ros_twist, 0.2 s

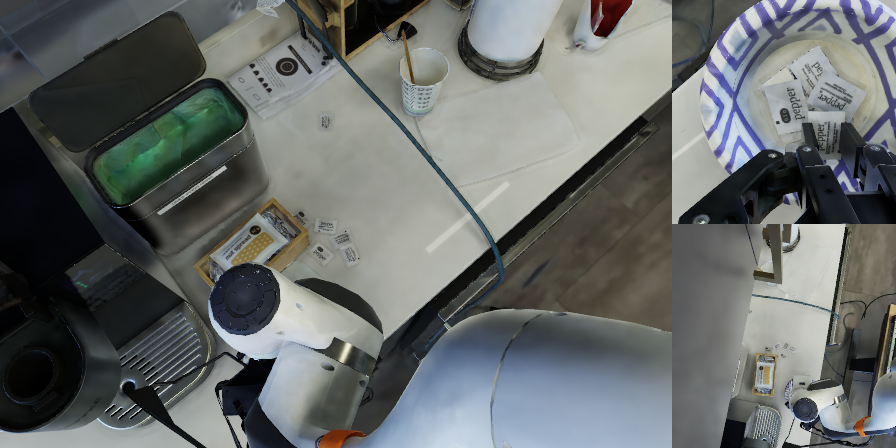R 474 222 39, 0 0 -100, 56 83 0, 24. Camera 335 209 837, 30 -20 -93, -59 -80 -2

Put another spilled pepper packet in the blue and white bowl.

twist: {linear: {x: 0.025, y: -0.066, z: 0.109}, angular: {x: 0.02, y: 0.01, z: 0.11}}
gripper: {position: 0.038}
